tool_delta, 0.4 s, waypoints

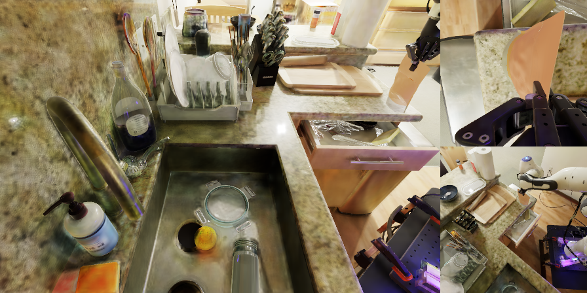R 749 317 801, 4 100 -2, -100 4 8, 4. Camera 494, 1 68 73, 100 -2 0

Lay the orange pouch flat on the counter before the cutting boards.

R495616555542498503496
